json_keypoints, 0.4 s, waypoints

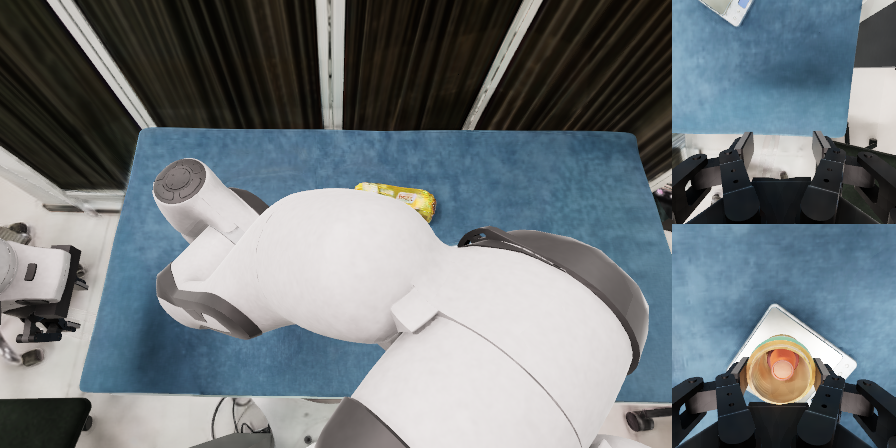R 428 164 63, 0 -1 -100, -100 -2 0, 54. L 315 391 182, 0 -1 -100, -100 -2 0, 54. Camera 176 -30 851, 38 0 -92, 0 -100 0
{"right": {"points": [427.7, 164.7, 182.7, 464.6, 164.6, 62.6, 390.5, 163.3, 62.8]}, "left": {"points": [315.1, 391.8, 302.5, 278.4, 390.4, 182.5, 352.0, 391.9, 182.5]}}

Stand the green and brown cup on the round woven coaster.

{"right": {"points": [420.3, 118.9, 209.2, 449.7, 119.4, 89.0, 389.4, 118.4, 89.4]}, "left": {"points": [315.2, 391.6, 302.4, 278.3, 390.2, 182.5, 351.9, 391.7, 182.4]}}
